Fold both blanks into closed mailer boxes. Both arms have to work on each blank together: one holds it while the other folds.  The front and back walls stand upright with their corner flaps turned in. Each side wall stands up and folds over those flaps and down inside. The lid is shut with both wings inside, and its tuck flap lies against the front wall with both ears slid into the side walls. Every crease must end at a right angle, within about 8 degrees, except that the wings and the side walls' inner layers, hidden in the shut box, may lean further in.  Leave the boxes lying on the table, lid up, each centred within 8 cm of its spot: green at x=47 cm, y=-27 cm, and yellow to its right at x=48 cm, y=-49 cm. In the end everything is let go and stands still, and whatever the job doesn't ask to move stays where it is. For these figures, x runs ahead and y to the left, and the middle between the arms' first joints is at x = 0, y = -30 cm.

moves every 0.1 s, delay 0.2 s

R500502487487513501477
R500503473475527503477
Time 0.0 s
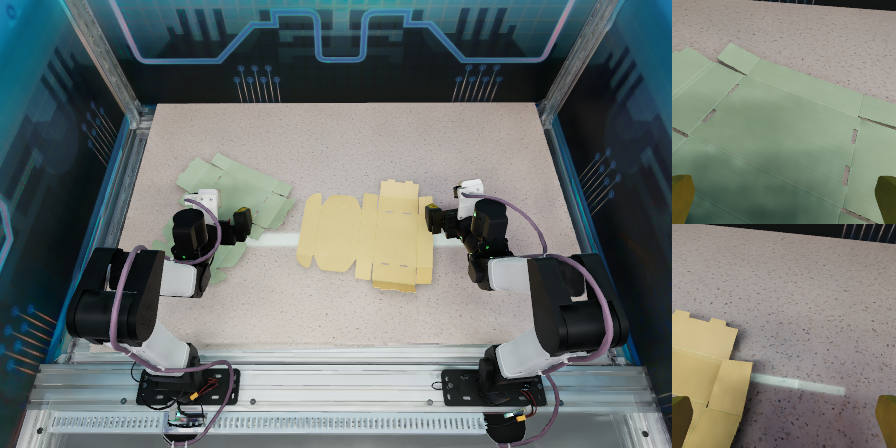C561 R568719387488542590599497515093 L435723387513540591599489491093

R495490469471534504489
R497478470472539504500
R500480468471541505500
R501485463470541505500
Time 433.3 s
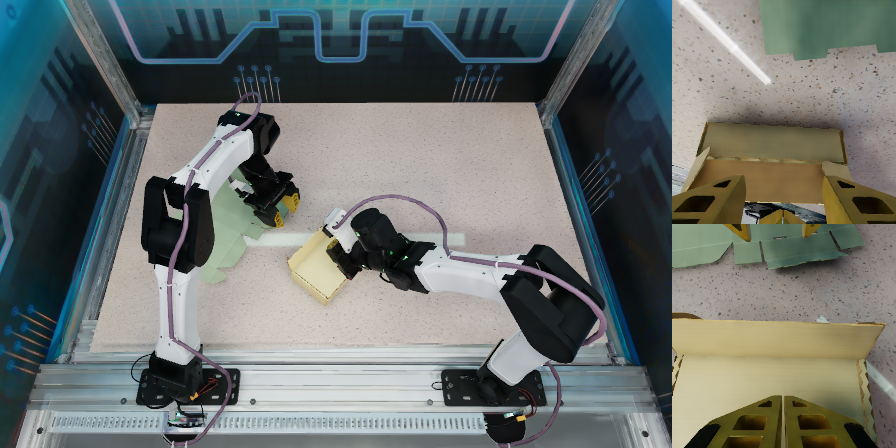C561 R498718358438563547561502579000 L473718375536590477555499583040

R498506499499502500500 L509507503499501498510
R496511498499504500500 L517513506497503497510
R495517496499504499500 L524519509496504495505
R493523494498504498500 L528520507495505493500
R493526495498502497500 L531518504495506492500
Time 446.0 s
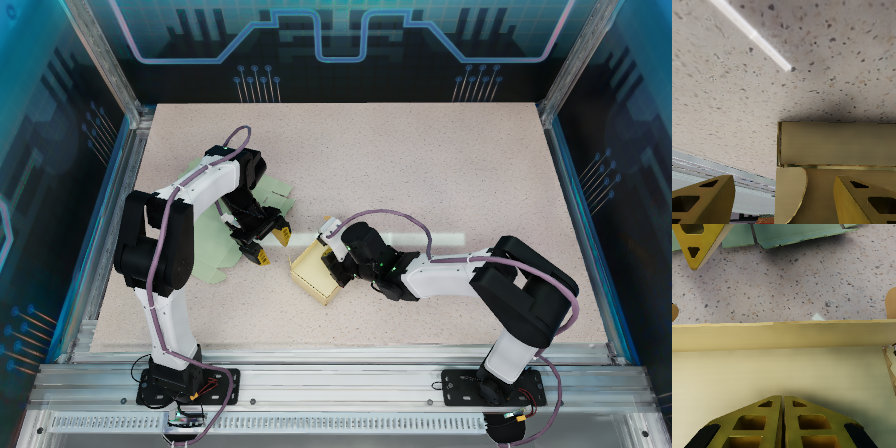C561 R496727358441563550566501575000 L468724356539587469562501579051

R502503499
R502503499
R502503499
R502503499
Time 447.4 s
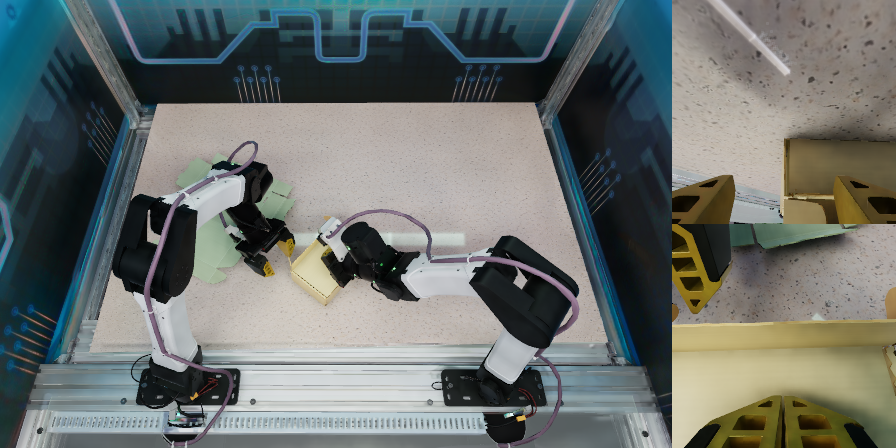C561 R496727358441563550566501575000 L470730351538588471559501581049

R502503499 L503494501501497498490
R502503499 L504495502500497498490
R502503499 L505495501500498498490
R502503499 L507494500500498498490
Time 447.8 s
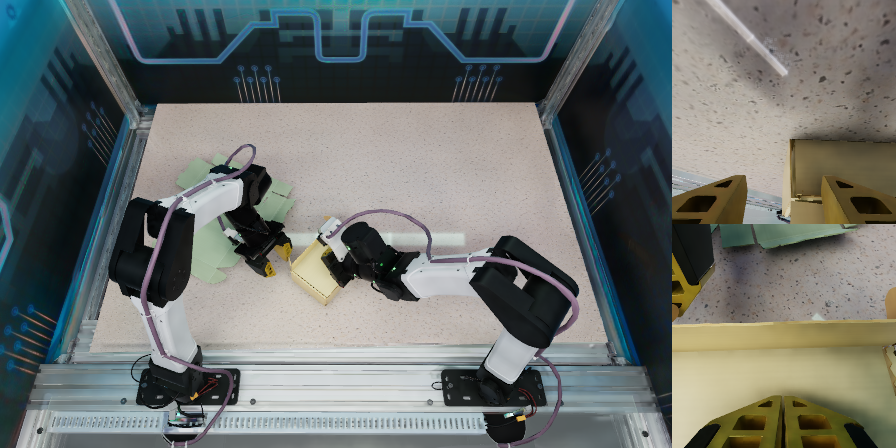C561 R496727358441563550566501575000 L469730350538588472558501581035

R502503499 L508493500500498498490
R502502499 L508493500500498498490
R502503499 L507493500500498498490
R502503499 L507493501500498498490
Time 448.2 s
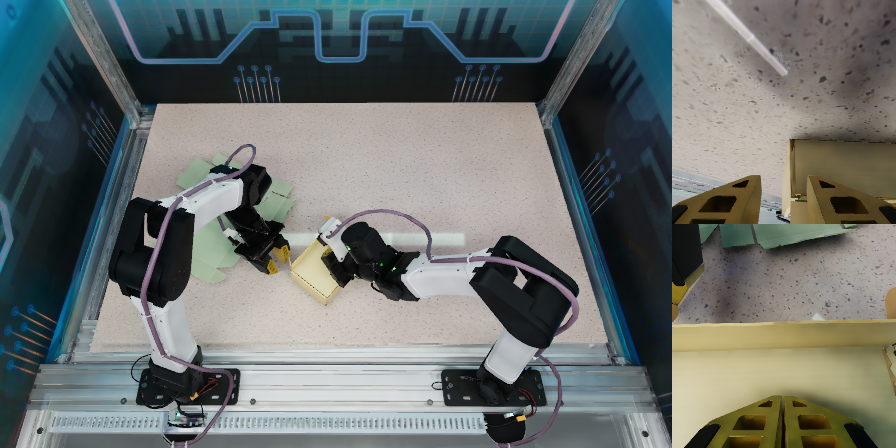C561 R496727358441563550566501575000 L469730350538588472558501581020

R502503499 L507493501500498498492
R502503499 L506493501500498498494
R502503499 L506494501501499498495
R502503499 L505495501501500498495
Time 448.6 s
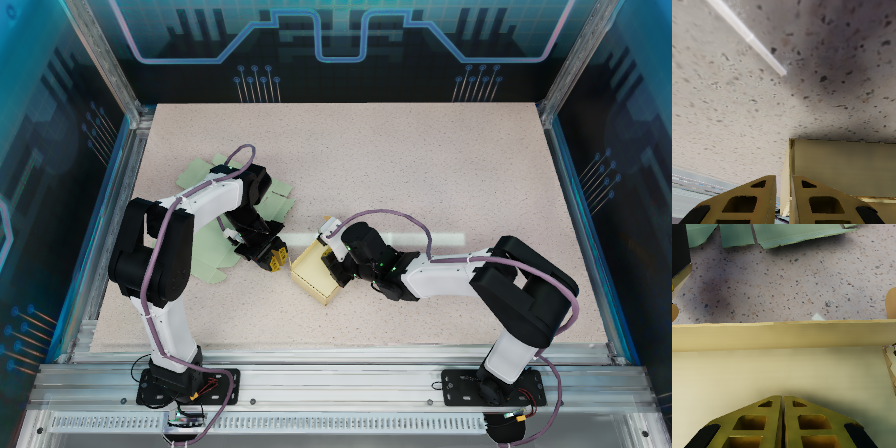C561 R496727358441563550566501575000 L470729350539588472557501582005

R502503499 L504497501
R502503499 L502499501
R502503499 L501499502
R502503499 L501499502500500499505
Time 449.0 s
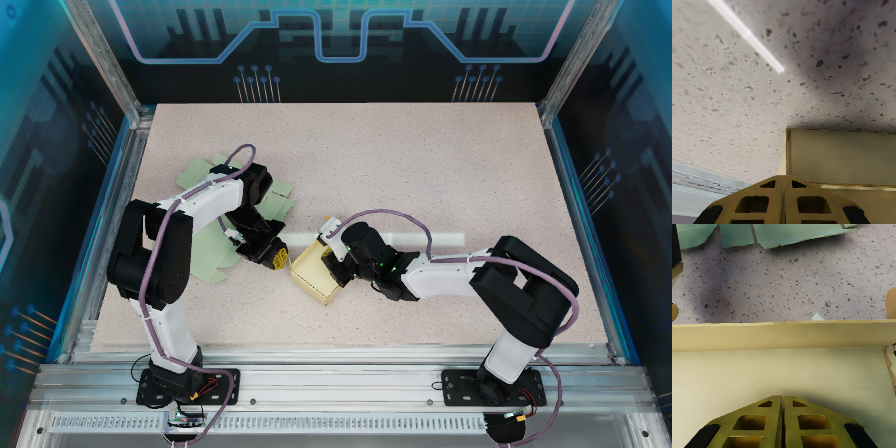C561 R496727358441563550566501575000 L471728350540587473556500583000

R502503499
R502503499
R502503499
R502503499
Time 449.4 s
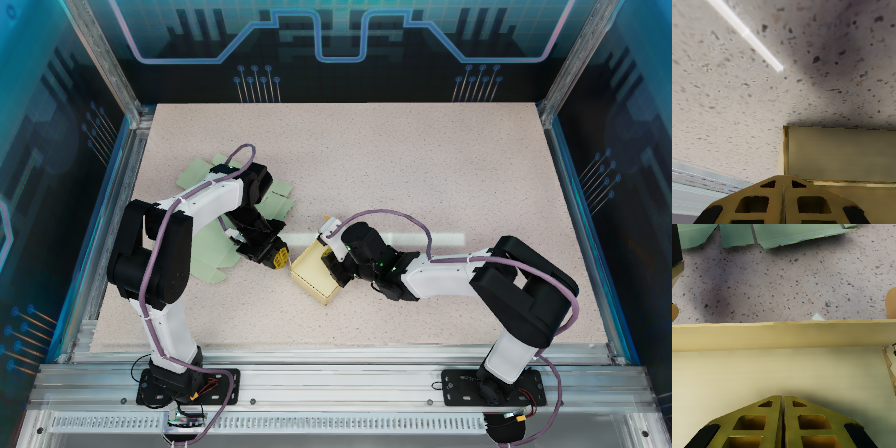C561 R496727358441563550566501575000 L471728351541587473556499583000

R502503499
R502503499
R502502499
R502503499
R502503499
R502503499 L499502499
R502503499
R502503499
R502503499
R502503499
R502503499 L491498505499504501500
R502503499 L482495512499508501500
R502503499 L484496512499509501540
R502503499 L486502506498509502540
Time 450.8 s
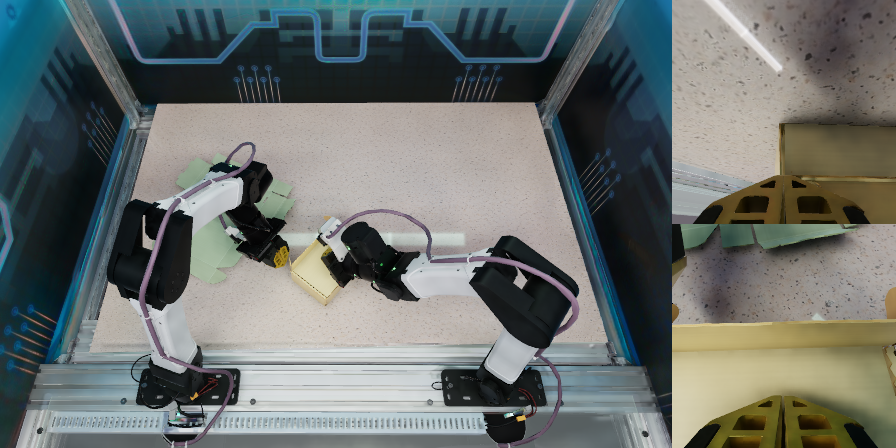C561 R496727358441563550566501575000 L471726353541587474558497581000

R502503499 L491506497496509503534
R502503499 L493507497496508504513
R502503499 L502510491497506504506
R502503499 L511514483497504504500
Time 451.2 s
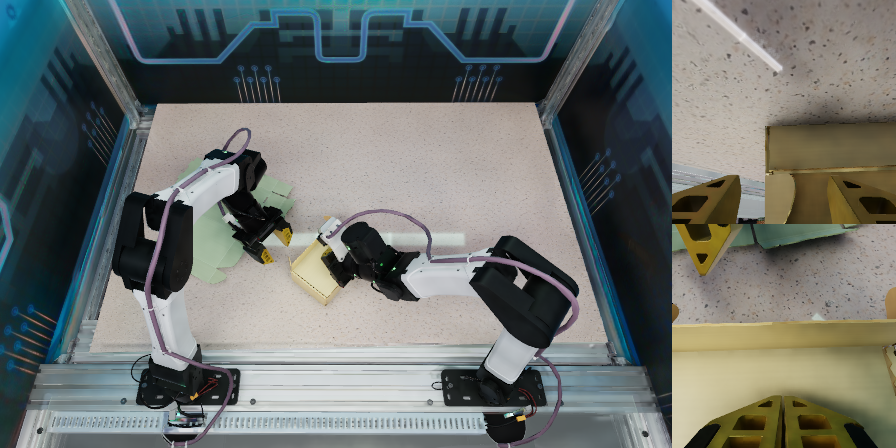C561 R496727358441563550566501575000 L469725357542587472562495578048

R502503499 L510514480497503505500
R502503499 L507514480497502505500
R502502499 L500510488498499504500
R502503499 L496507493499498503500
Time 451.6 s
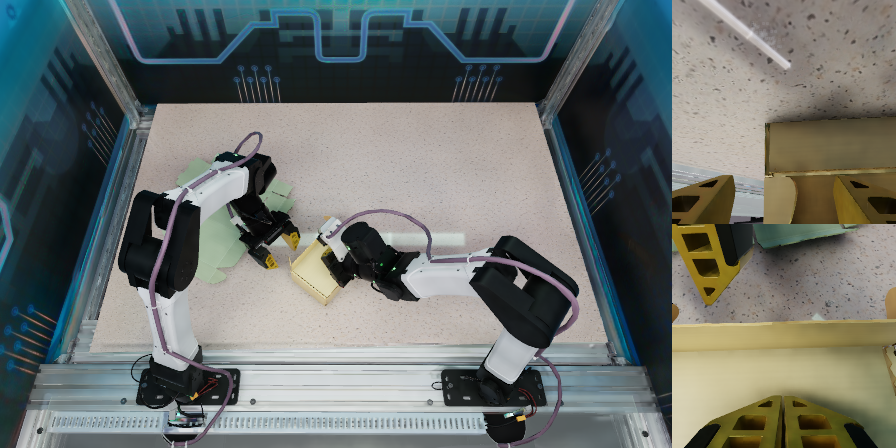C561 R496727358441563550566501575000 L473727354540586469567497575051

R502503499 L496505495500499503500
R502503499 L496504495
R502503499 L495504494500499503495
R502502499 L494504493500499503495
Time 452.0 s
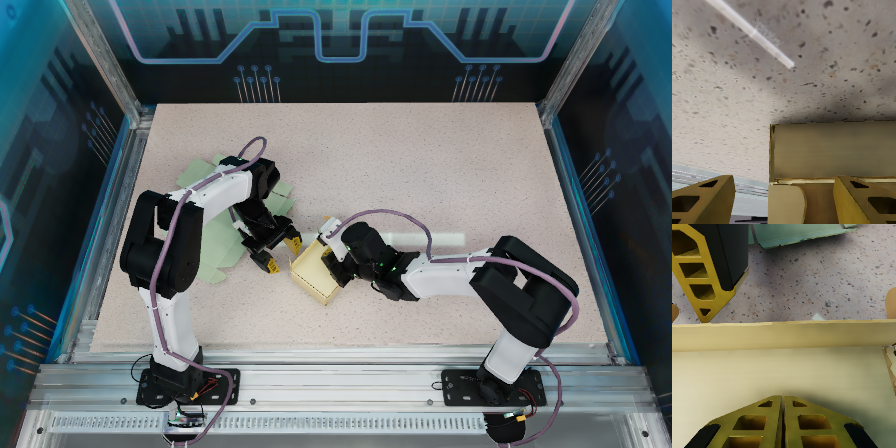C561 R496727358441563550566501575000 L473728352539586468566498575051

R502503499 L493502494501498503490
R502503499 L494500497502497502491
R502503499 L494498499502495502490
R502503499 L494498501502494502490
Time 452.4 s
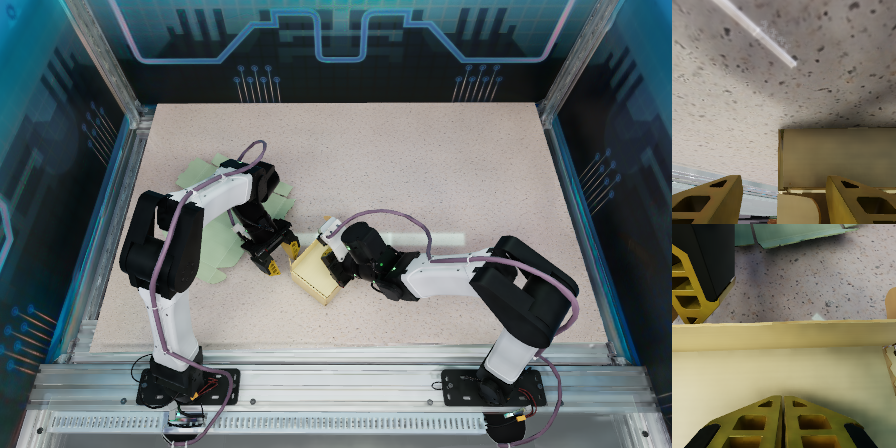C561 R496727358441563550566501575000 L473729351539586467566500575039

R502503499 L496498500501492502490
R502503499 L496498498501491502490
R502503499 L496498498501493501490
R502502499 L497497499501495501493
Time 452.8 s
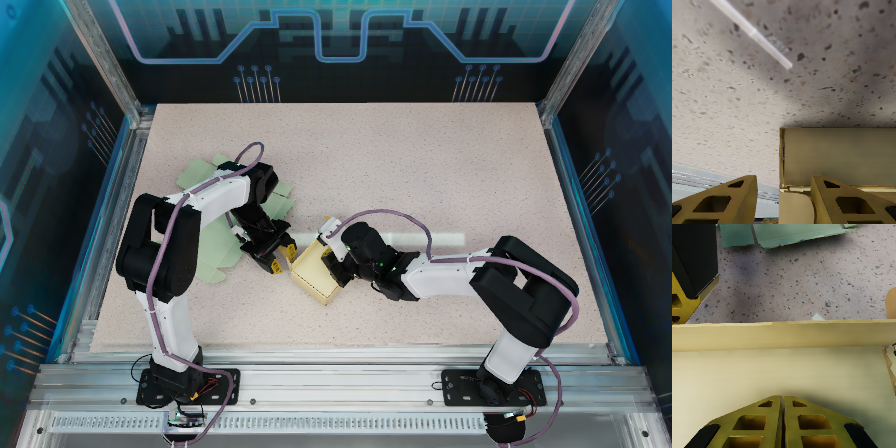C561 R496727358441563550566501575000 L473729350539587469562500579024

R502503499 L497498501501497501500
R502503499 L497498500
R502503499 L497498500
R502503499 L497498500
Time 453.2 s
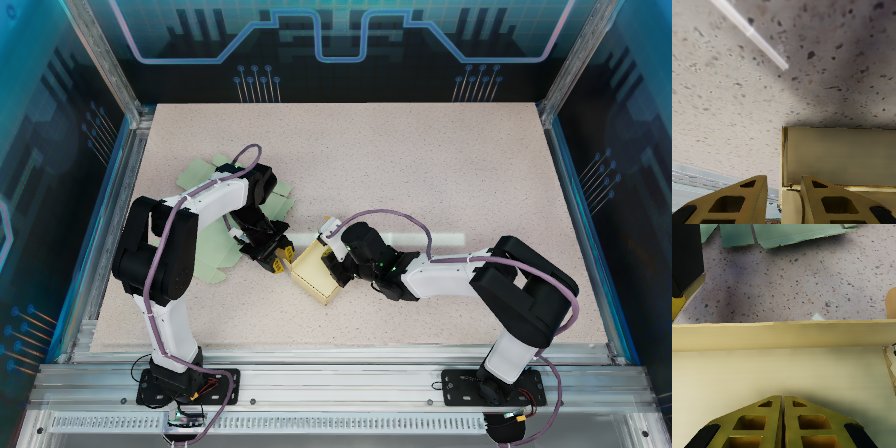C561 R496727358441563550566501575000 L472729350540587470560500580017

R502503499 L497499500
R502503499 L497500500
R502503499 L498501500
R502503499
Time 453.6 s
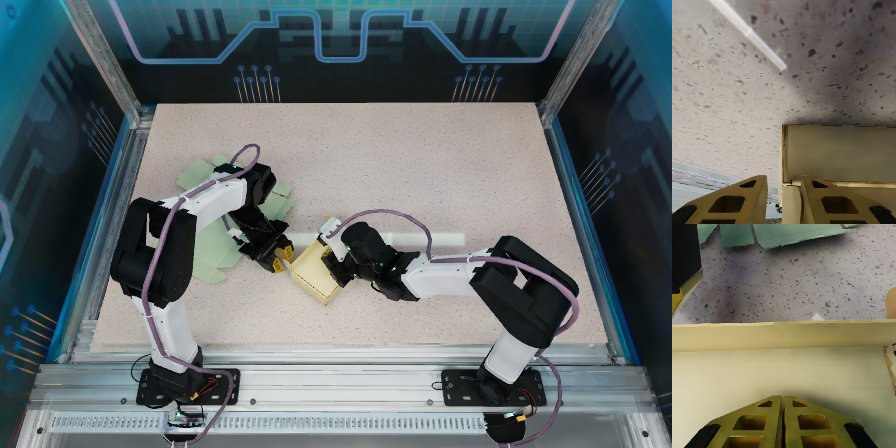C561 R496727358441563550566501575000 L472728350540587471559500581017

R502503499
R502503499
R502503499
R502503499
R502503499
R502503499 L499500500500501500495
R502503499 L499499500500502500495
R502503499 L499499500500502500493
R502502499 L500499501
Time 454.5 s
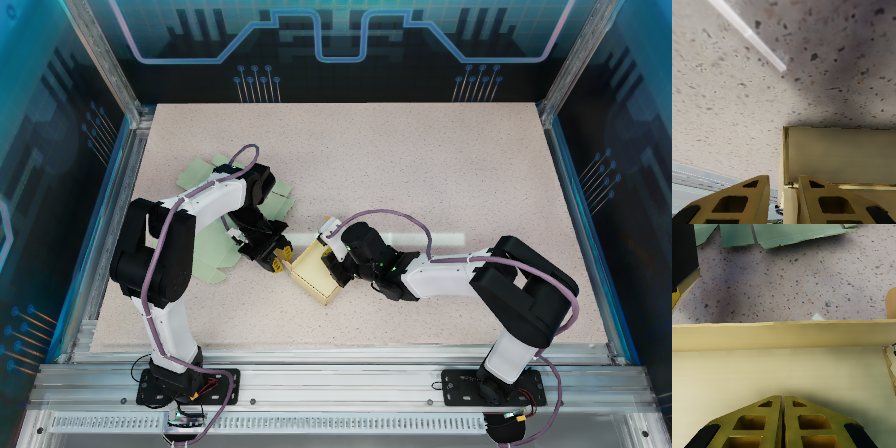C561 R496727358441563550566501575000 L472728350540587471558500581014

R502503499 L500499500500502500495
R502503499 L500499501500502500495
R502503499
R502503499
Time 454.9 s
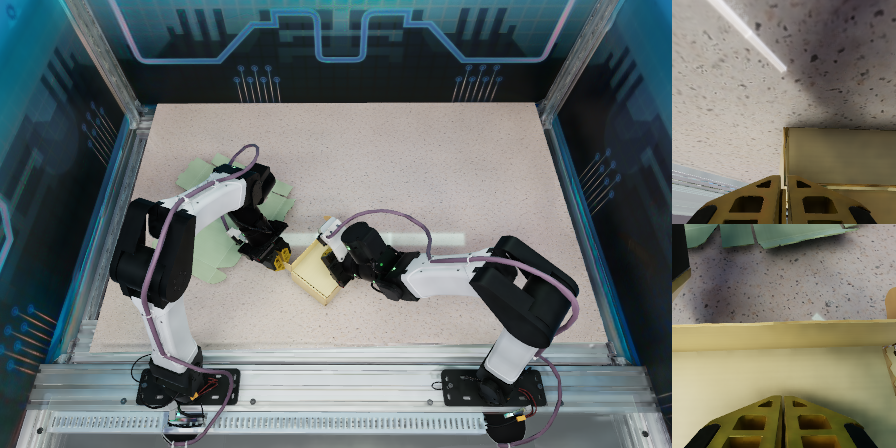C561 R496727358441563550566501575000 L472728350540587472559500581003

R502503499
R502503499
R502503499
R502503499
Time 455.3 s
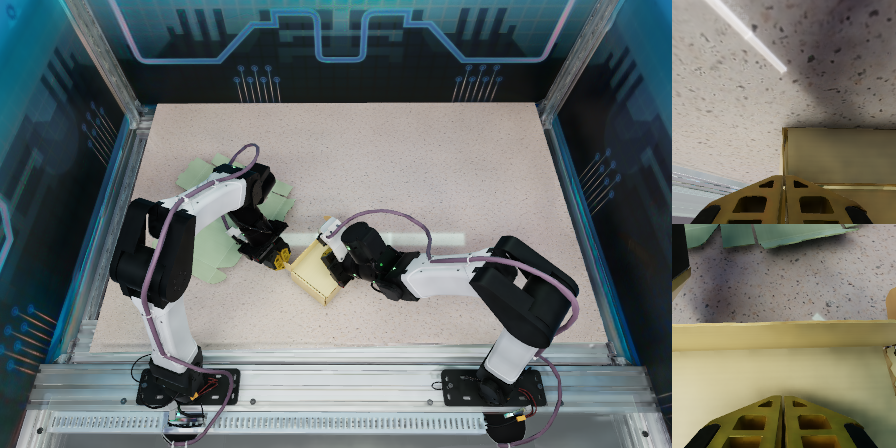C561 R496727357441563550566502576000 L472728350539588472560499580001

R502503499 L501499498
R503503499 L501500498
R503503499 L501500498
R503503499 L501500498
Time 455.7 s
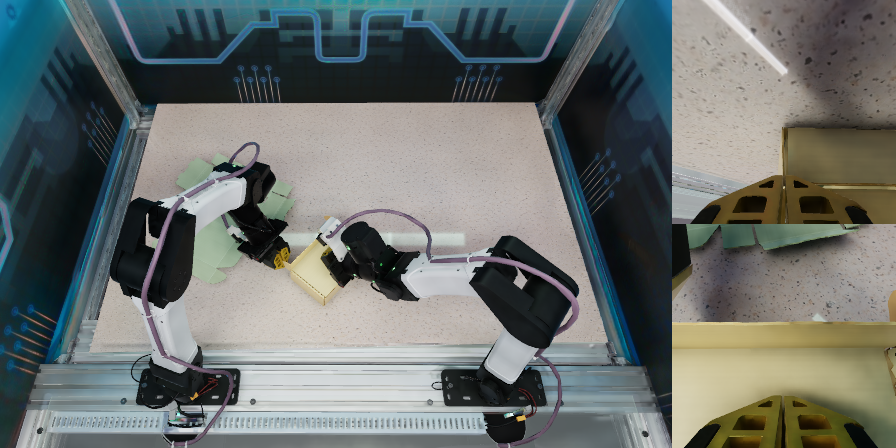C561 R496726357441563550565502576000 L471728351538588472560499580001

R503503499
R503503499 L501500498
R503503499
R503503499
R502503499
R502503499
R503503499
R502503499
R502503499
R503503499 L501500499499499499525
R502503499 L501500499499499499525
R502502499 L500501500500499500514
R502502500 L500502504
